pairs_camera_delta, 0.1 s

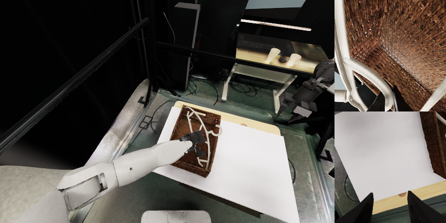R 496 25 581, -15 75 64, -79 -48 39, 44. L 200 141 822, 56 -7 83, -76 36 55, 11. Base. Camera 849, 0 -60 -80

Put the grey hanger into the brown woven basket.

R: position x=+0 y=+0 z=+0 rotation rx=+0.0 ry=+0.0 rz=+0.0 grip=+1 | L: position x=+0 y=+11 z=+14 rotation rx=-2.4 ry=+0.1 rz=+0.1 grip=-11
